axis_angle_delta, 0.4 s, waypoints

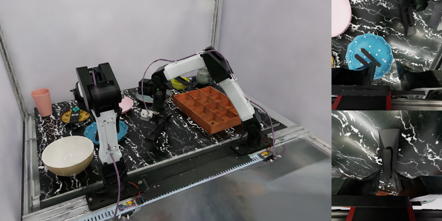R 292 1 33, -13 16 -98, 79 61 0, 40. L 297 226 82, 25 -66 -71, -93 -37 2, 61. Camera -633 421 705, 78 -37 -51, -44 -90 0

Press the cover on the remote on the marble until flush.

right position: 0.1 0.0 -0.1; rotation: 0.14 -0.81 -0.57 0.4; gripper: 0.2
left position: -0.1 0.0 0.0; rotation: -0.70 0.37 0.61 0.8; gripper: 6.2
